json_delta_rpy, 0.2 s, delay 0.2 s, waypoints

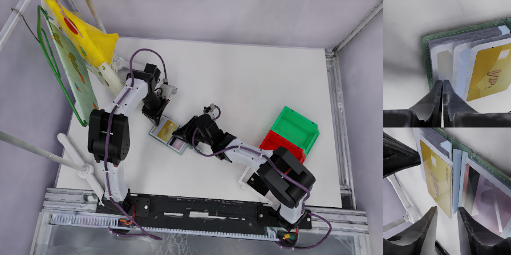R 287 122 39, 39 70 -60, -29 -52 -80, 20. L 335 212 25, -16 -26 -95, -45 -84 31, 0. Camera 44 49 966, 28 2 -96, 7 -100 0

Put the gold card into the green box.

{"right": {"position": {"x": 6.6, "y": 5.5, "z": -7.4}, "rotation": {"roll": -0.2, "pitch": 0.2, "yaw": -0.1}}, "left": {"position": {"x": -2.9, "y": 0.8, "z": -7.2}, "rotation": {"roll": 0.2, "pitch": -0.1, "yaw": -0.1}}}
